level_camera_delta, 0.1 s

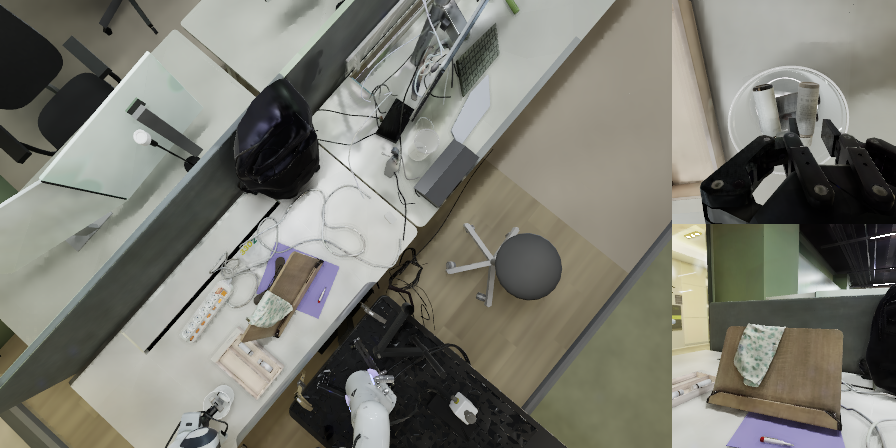R -534 1218 -713, -3 100 -3, -71 -4 -71, 31. Camera 1295, 0 100 7, 100 0 0

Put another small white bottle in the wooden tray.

R500519497499502501501
